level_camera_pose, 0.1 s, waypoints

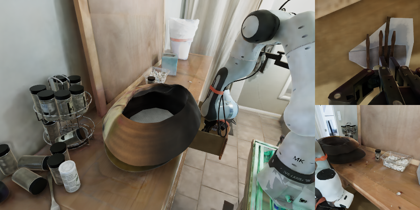R 340 729 827, -3 100 3, -64 0 -77, 11. Camera 789, 3 53 85, 100 -6 0
R585682457497600503436500423011

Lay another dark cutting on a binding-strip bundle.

R585681456497600503436500423012
